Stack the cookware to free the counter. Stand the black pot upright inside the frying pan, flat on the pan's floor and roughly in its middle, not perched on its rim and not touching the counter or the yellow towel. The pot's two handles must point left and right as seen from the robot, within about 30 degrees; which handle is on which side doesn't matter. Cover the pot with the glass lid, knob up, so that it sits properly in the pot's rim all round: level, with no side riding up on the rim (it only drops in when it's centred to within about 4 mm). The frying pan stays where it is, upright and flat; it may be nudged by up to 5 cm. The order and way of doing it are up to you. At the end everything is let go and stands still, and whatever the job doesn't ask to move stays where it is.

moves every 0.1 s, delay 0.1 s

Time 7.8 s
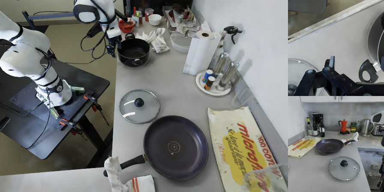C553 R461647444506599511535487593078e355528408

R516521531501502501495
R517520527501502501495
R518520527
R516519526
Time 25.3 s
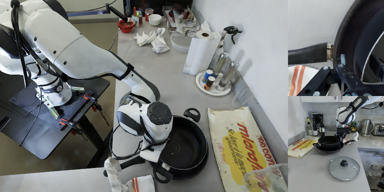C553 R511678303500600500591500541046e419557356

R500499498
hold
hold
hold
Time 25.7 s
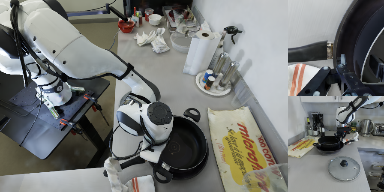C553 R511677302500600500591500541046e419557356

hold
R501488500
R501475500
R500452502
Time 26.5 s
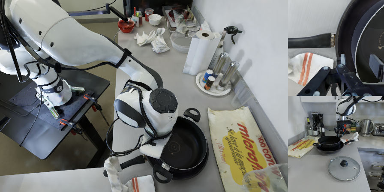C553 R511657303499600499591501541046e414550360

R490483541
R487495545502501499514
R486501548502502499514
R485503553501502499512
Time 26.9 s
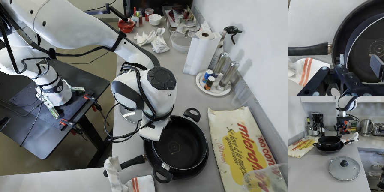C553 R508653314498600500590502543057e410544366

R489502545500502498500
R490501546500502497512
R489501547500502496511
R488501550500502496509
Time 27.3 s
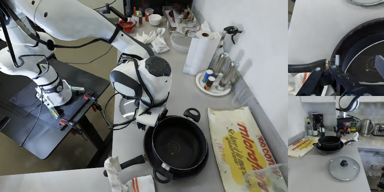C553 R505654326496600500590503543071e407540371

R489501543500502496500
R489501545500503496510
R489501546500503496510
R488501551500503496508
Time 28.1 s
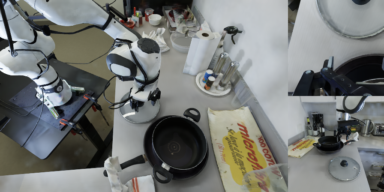C553 R500655350496600500590503543082e400534380

R490501542500502496500
R490504543501503496500
R490508543501503496500
R489512547501503496500
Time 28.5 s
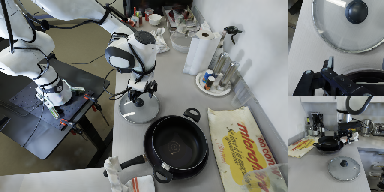C553 R497657362496600500590503543082e398532384

R491510539500502496500
R492519534500502496500
R494524527500502496500
R495528522500502496500
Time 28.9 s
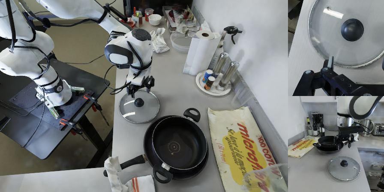C553 R494662372497600500590503543082e397532386

R497529519500502496500
R500525515500502497500
R501522511500502497500
R503519508500502497500
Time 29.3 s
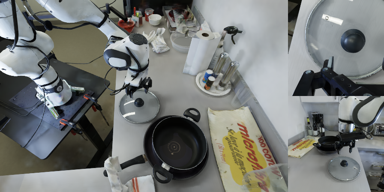C553 R492669376497600500591502542082e399532386

R504517507500501497500
R504516506500501497500
R504515506500501497500
R504514506500501497500
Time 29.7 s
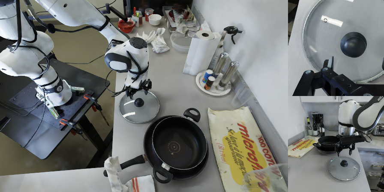C553 R492672377497600501591502542082e402534385

R503514506499501497500
R503512506499502497500
R503509505499502497500
R503506504500502497500
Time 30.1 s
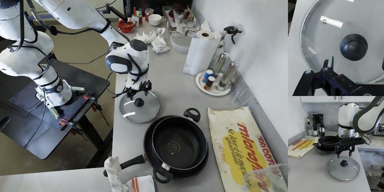C553 R492675377497600500591503542082e403534384

R504504503500501496500
R504504503500501496500
R503504503500501497500
R501504503
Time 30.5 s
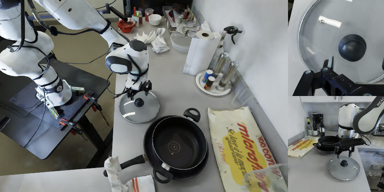C553 R493676378499600501591501542082e404535384

R501502502
hold
hold
hold
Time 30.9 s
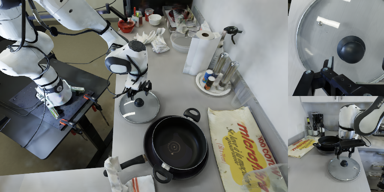C553 R493676378500600500591500541082e404535384

hold
R499507500500500500494
R498513500500500500494
R497518501
R497518501
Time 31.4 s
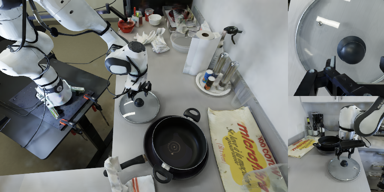C553 R493679378500600500591500541075e405535384

R499516501500500500494
R500513500500500500494
R501511500
R501510499
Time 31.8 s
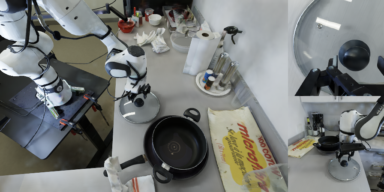C553 R492683379500600501591500541069e408537383

R501510500
R501508500
R501505500
R502503499
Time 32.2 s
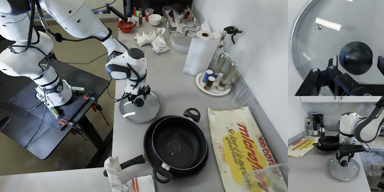C553 R492686379500600501591500541069e409538382

R502501499
R502500499
R502500499
R502500500
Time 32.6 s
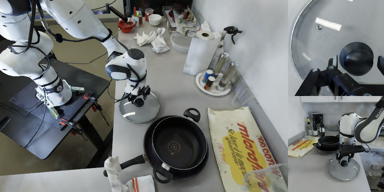C553 R492686379500600501591500541069e409538382

hold
hold
hold
hold
R500500500500500500460
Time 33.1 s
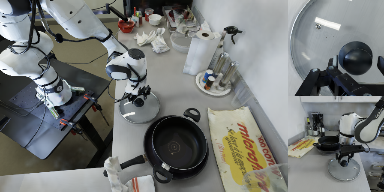C553 R492686378500600501591500541069e410538382

R500500500500500500460
R500500500500500500460
R500500500500500500460
R500500500500500500460
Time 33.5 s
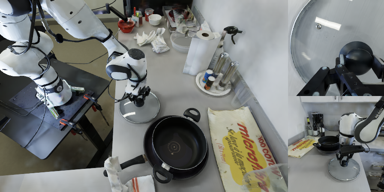C553 R492686378500600500591500541047e410538382

R499500500500500500460
R499500500500500500460
R499500500500500500460
hold
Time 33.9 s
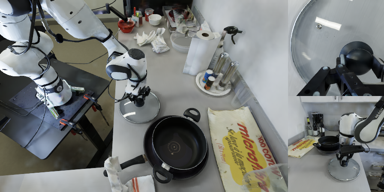C553 R493686378500600500591499541047e409538383

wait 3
R501489498
R502479497
R505460492
R508441488
R511422482
R513412478
R508430484
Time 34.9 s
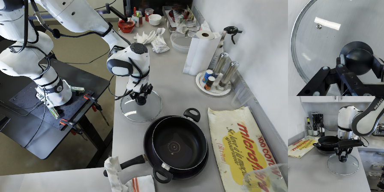C553 R497672374500600499592500539047e404535384

R511436479
R515442474
R521451468502498501490
R526458463502498501490
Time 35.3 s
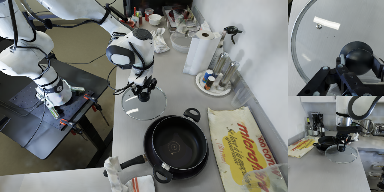C553 R501656366501600498592500539047e399532385

R527466462503498501490
R522477473503498501490
R524485473503498501490
R526488472503498501490
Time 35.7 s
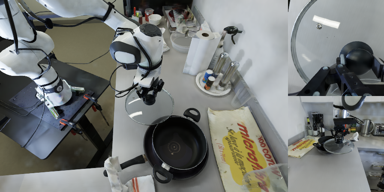C553 R507649356501600498592500539047e401534382

R530488466503498501490
R525488472503497501490
R526489469502497501490
R527490467502497501490
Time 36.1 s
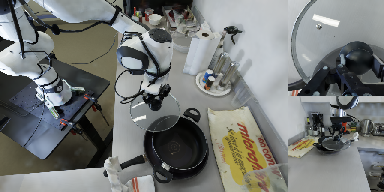C553 R514649347501600499592500539047e407538378

R530490463502497501490
R525490469502497501490
R527491467502498501490
R528491465502498501490
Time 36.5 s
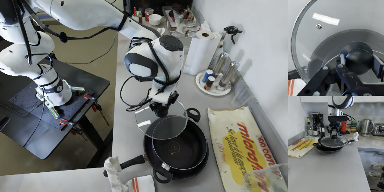C553 R521649338500600499592500539047e413543374

R531491461501497500490
R526491468501497500490
R526493467502497500490
R526494468502497501490
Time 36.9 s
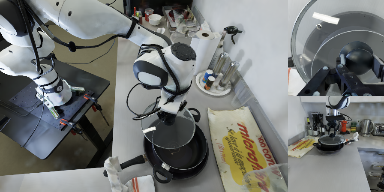C553 R528649328501600499592500539047e419549369

R526493467502497501490
R524493469502497500490
R519493476502497500490
R516494480502497500490
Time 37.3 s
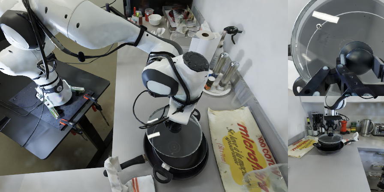C553 R534651320500600499592500539047e424556366

R514493484502497500490
R512493485
R510492486
R508492487
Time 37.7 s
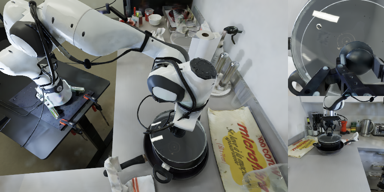C553 R537652317500600499592500539047e428562363

R507492488
R507492488
R506492489
R504491491
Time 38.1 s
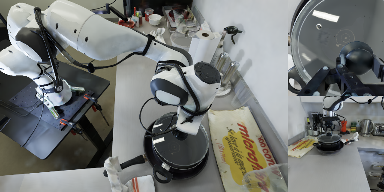C553 R539653315500600499592500539047e429565362

R503490493
R501489494
R500488495
R499488496
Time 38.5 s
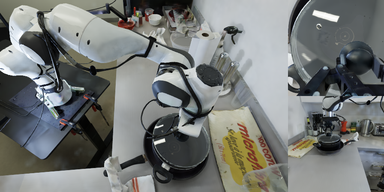C553 R540653314500600499592500539047e430567362

R499488496
R499490497
R500493499
R501497501
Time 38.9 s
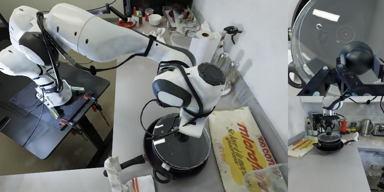C553 R539650312500600499591501541047e430567361

R501500503
R502502504
R501502504
R501501503
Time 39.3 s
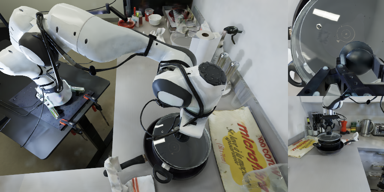C553 R539651312500600500591500541047e430567361

hold
hold
hold
hold
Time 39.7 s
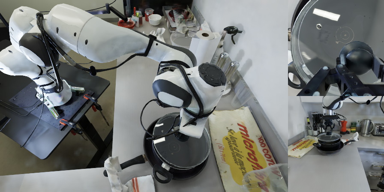C553 R540651313500600501591500541047e430568361

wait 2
R500506499
R499512499
R499514499
R499516499
R500516499
R500514499
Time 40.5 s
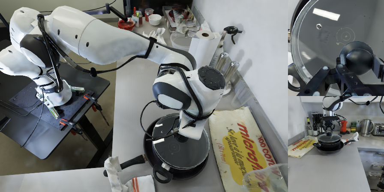C553 R539654313499600502591500541047e431568361

R501513499
R500512499
R500511499
R500511499
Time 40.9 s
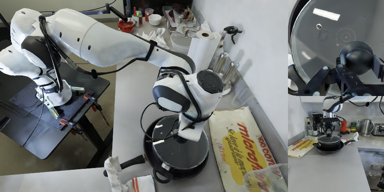C553 R539657313499600502591500541047e431569360

R500510499
R500510499
R500508499
R500506499
